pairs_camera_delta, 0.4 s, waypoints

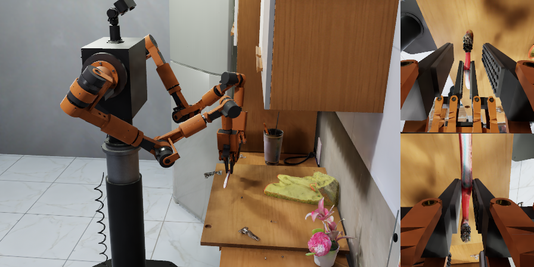R 125 153 1972, 8 85 52, -95 -9 29, 12. L 145 91 2012, -8 99 9, 95 11 -28, 32. Camera 932, 0 -94 -34

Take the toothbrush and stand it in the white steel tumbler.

R: position x=+0 y=+0 z=+0 rotation rx=+0.0 ry=+0.0 rz=+0.0 grip=-12 | L: position x=+1 y=+35 z=+10 rotation rx=+0.0 ry=-0.1 rz=-0.2 grip=-2
